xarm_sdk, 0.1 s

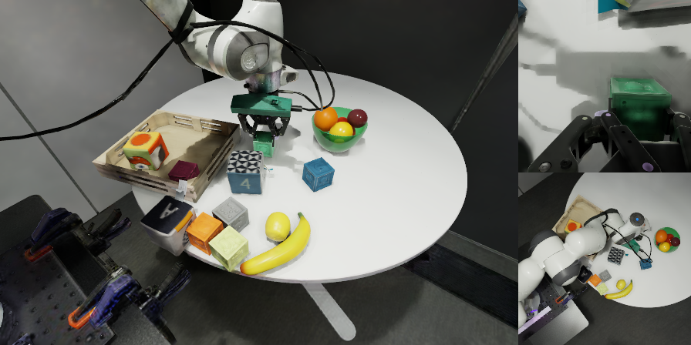R 677 -52 36, 0 1 -100, -45 89 1, 48. Camera 207 -415 478, 56 46 -69, 61 -79 -3
arm.set_servo_cartesian([677.0, -51.7, 36.3, 179.6, 0.4, -153.1])
arm.set_gripper_position(463)

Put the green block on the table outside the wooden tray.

arm.set_servo_cartesian([674.6, -49.9, 37.1, 179.4, 0.2, -153.1])
arm.set_gripper_position(142)
